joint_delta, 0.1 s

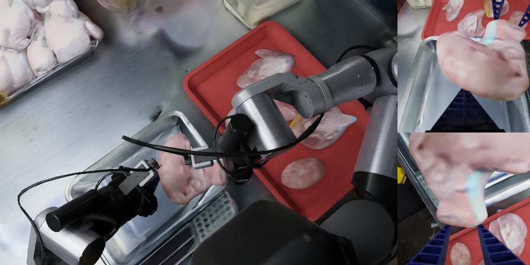R joints -80 -80 51 -137 -101 83 -73, 261 -154 194, 7 21 -98, 89 -46 -3, 45. L joints -41 39 -17 -123 76 83 115, 343 -8 190, 13 -74 -66, -99 -9 -9, 0. Camera 141 23 1026, 26 -20 -94, -61 -79 0

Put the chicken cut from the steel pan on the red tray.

R519461484490487477467499 L489479480482480497469500
